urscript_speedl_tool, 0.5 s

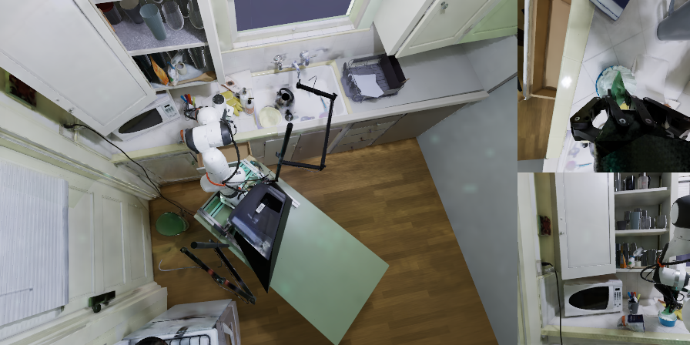R -267 1579 858, -10 98 19, -47 -21 86, 32. Camera 1689, 0 96 27, 100 0 0

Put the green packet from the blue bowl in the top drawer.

speedl(in_tool([0.015, -0.031, -0.083, 0.16, -0.08, -0.31]), a=5)
rq_move(255)
